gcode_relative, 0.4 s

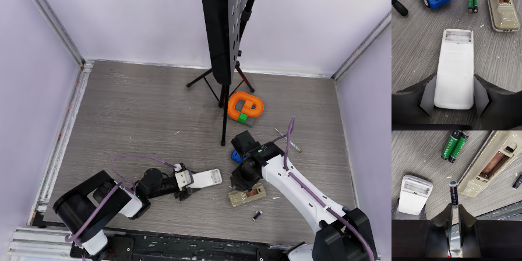R 224 -127 71, -1 2 -100, -69 -72 -1, 10. L 238 14 18, 34 -89 -29, -93 -36 1, 55. Camera 61 6 892, 40 2 -92, 7 -100 1

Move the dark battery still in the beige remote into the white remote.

T1 G91 G1 X7.0 Y17.7 Z-3.9 A-0.2 B-0.2 C15.5 S5.5
T2 G91 G1 X0.0 Y0.0 Z0.0 A0.0 B0.0 C0.0 S15.8
